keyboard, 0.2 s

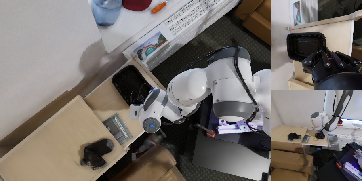R 48 1406 166, -3 93 37, 58 32 -75, 12. Camera 1409, 0 99 16, 100 0 0

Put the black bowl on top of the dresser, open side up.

> x12
